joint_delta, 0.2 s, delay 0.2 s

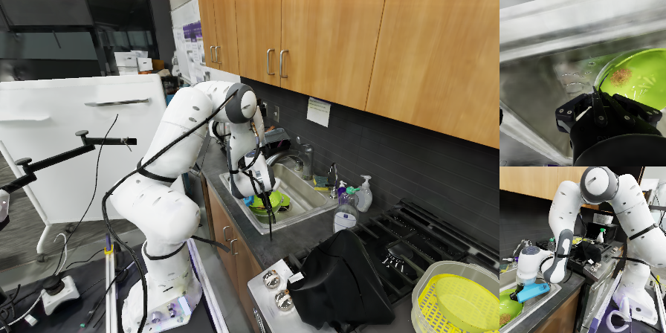R joints 27 40 -2 -125 -44 176 84, 494 285 77, 22 3 -97, 25 96 9, 4. Camera 3 -517 834, 39 79 -48, 88 -47 -5

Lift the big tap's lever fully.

R497500503500501497498535
